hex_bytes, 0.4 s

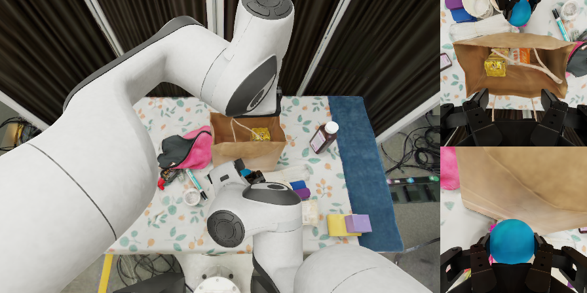R 50 726 195, 17 85 50, 88 -36 31, 51. L 56 554 330, 0 100 9, -100 0 -3, 70. Camera 874, -3 92 38, 100 3 0

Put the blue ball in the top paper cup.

6C69F17F7901724A06A497D37FC60A8008008002DB
